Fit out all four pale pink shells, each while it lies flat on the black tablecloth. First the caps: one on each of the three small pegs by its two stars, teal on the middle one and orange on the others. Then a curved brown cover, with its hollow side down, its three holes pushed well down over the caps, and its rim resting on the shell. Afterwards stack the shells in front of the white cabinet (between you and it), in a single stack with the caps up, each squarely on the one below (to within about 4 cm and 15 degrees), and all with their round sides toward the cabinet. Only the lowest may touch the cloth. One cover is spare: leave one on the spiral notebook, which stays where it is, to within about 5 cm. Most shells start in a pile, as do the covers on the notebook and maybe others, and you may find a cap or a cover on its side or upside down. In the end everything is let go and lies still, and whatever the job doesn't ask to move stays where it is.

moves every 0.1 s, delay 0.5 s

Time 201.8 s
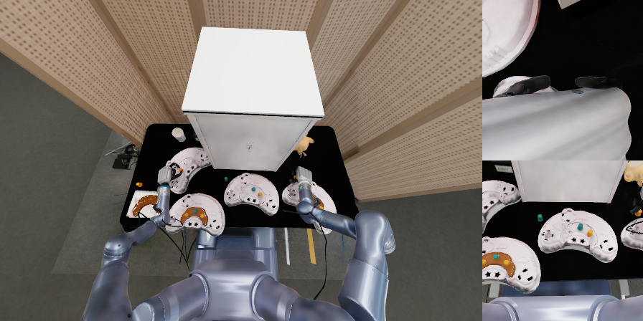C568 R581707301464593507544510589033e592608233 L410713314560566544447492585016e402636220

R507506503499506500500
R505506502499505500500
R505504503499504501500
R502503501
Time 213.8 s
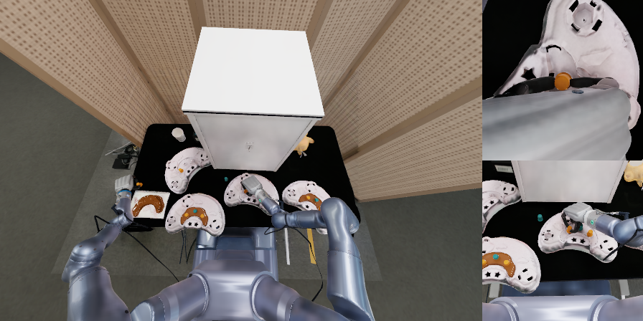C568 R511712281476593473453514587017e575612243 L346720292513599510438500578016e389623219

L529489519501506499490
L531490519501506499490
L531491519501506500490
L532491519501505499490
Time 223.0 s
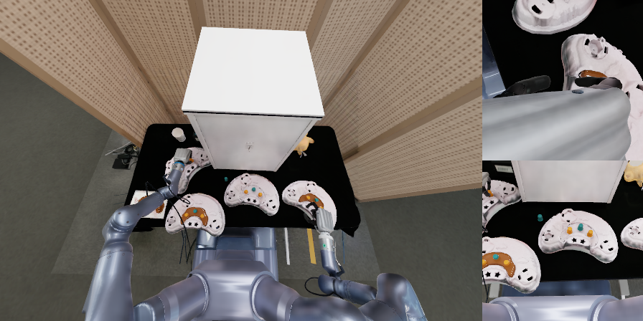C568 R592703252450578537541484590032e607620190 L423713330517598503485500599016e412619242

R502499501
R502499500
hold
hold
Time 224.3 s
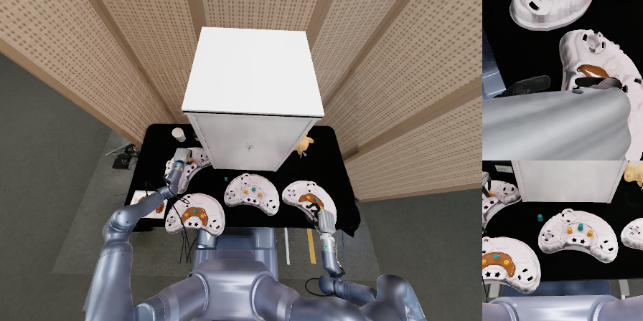C568 R593703251451578538542483589032e607620189 L423712330517598502486500599031e412618242

L516494477506508497500
L519495476507508496500
L521497474506509496500
L521498475506509497500
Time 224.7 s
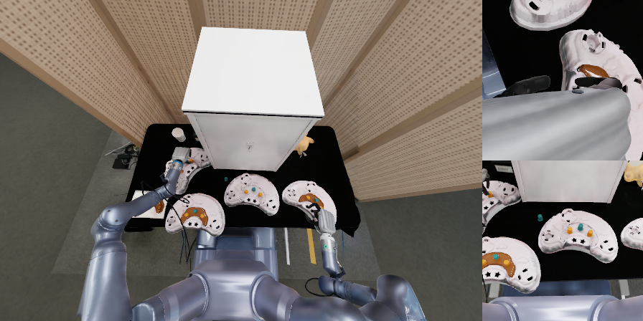C568 R593703251451578538542483589033e607620189 L425707329519598502487500599032e409613242

L523499476505508497500
L525501476505508496500
L527502478505509496500
L529503479505509497500
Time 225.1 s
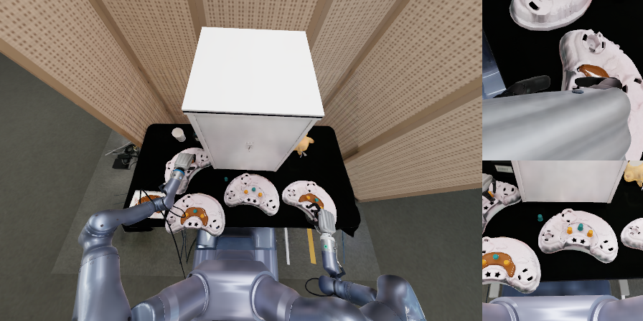C568 R593703251451578538542483589033e607620189 L433705319525596507498493600032e402614238

L531502479504508497500
L532503483504508497500
L534504487504509498500
L534504488504509498500
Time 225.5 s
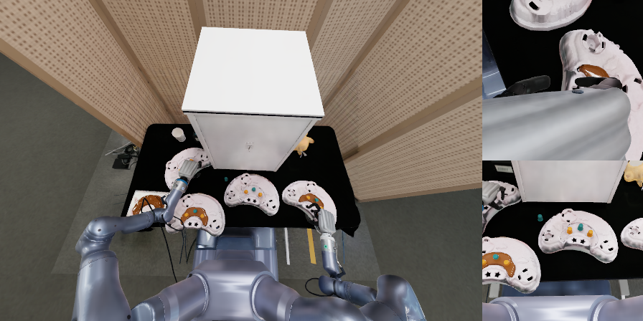C568 R593703251451578538542483589033e607620189 L442705309531594511509486599032e399618234

L536505494503508498500
L535505499503508498500
L533505500503507498500
L523504500502505500500
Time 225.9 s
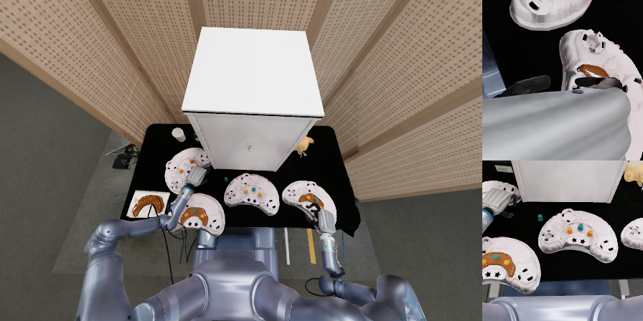C568 R593703251451578538542483589033e607620189 L455707301536593512520480596032e402624232

L518504502501504500500
L515505505501504500500
L515506503500504500500
L513505502500503500500
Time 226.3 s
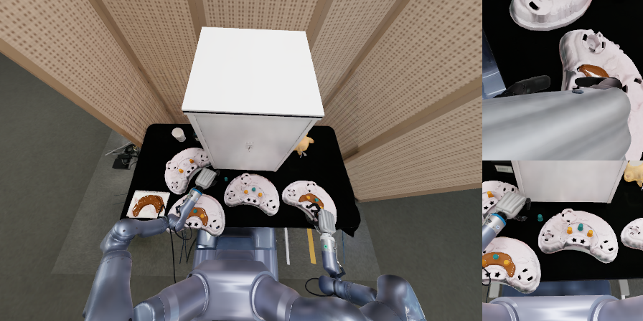C568 R593703251451578538542483589033e607620189 L468709299540591513529475592032e408629232

L510504502
L509503502501502500500
L508502501
L506504500
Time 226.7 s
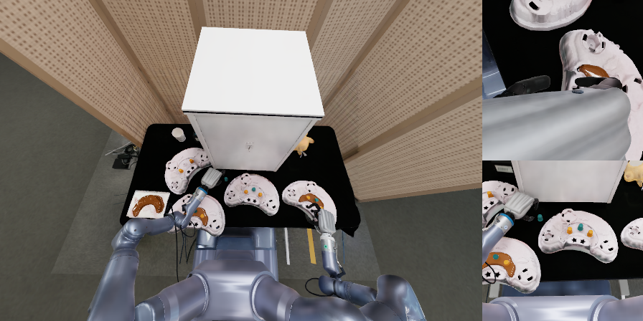C568 R593703251451578538542483589033e607620189 L475711300541591512533473591032e413632233

L504506500
L503506500
L503503500
L503500499
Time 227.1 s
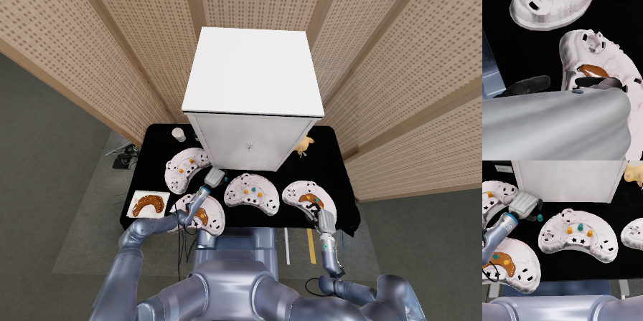C568 R593703251451578538542483589033e607620189 L478713301541591512534473590032e417634233

L502499499
hold
hold
hold
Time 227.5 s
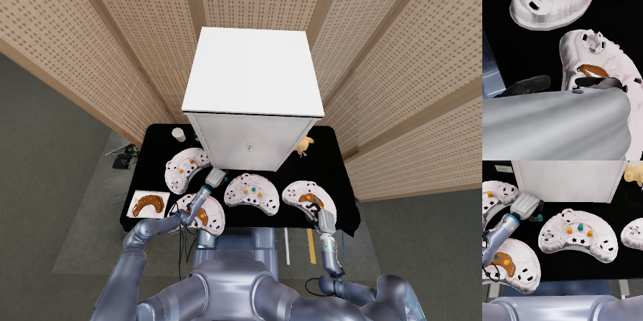C568 R593703251451578538542483589033e607620189 L479715302541591512535473590032e419636232

hold
hold
hold
L500504500
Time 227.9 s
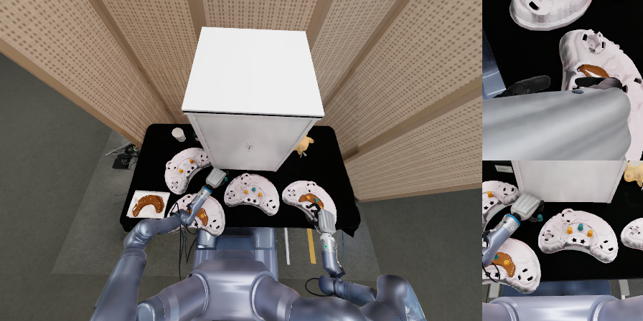C568 R593703251451578538542483589033e607620189 L479715301541591511535473590032e420636232

L500507501500501499500
L502509499
L502509498
L502507497
L501507498
L500508498
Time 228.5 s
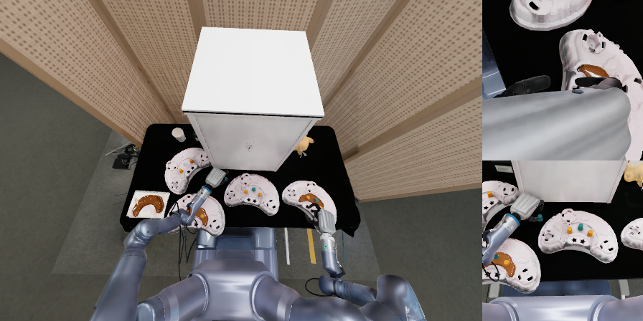C568 R593703251451578538542483589033e607620189 L479716302541590512535472589032e420636232

L500507498
L501505497
L501502498
L501501498
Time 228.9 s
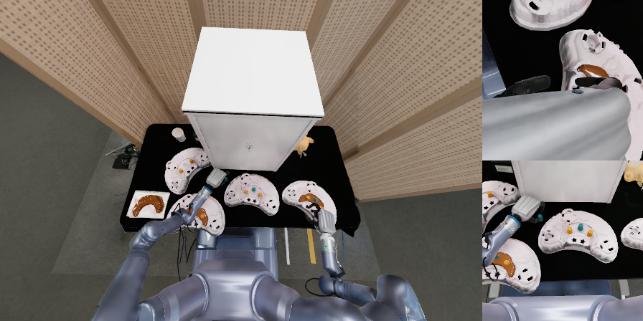C568 R593703251451578538542483589033e607620189 L479718302542590511536472589032e423639230

hold
hold
hold
L499501500500500500464
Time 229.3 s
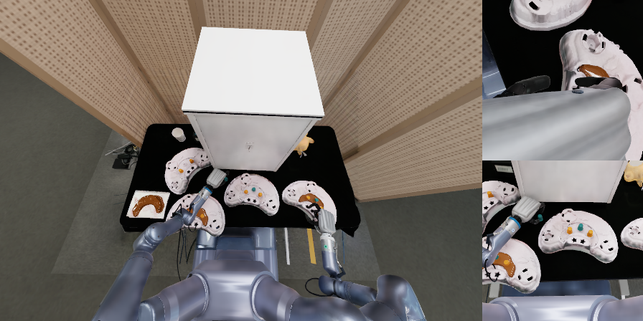C568 R593703251451578538542483589033e607620189 L479720302542590511536472589032e425641229

L499500500500500500464
L500500499500500500488
L500500500500500500488
L499500501500500500488
